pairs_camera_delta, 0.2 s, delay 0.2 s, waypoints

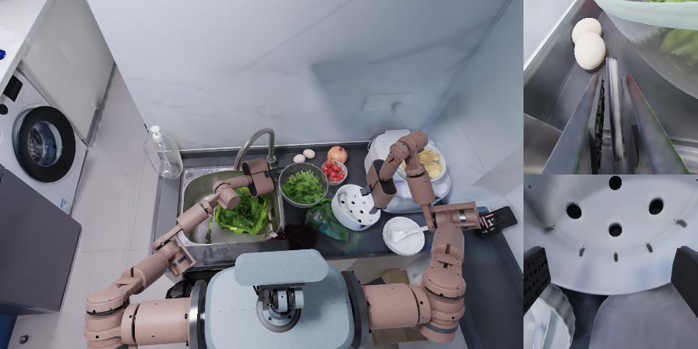R 428 109 1183, 2 56 83, -8 -83 56, 82. L 86 -16 1322, 75 -20 63, 32 95 -7, 10. Camera 1374, 0 -52 -86

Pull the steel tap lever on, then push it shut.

R: position x=+0 y=+0 z=+0 rotation rx=+0.0 ry=-0.1 rz=-0.1 | L: position x=-15 y=+3 z=-14 rotation rx=+1.4 ry=-0.7 rz=+0.4 grip=+13
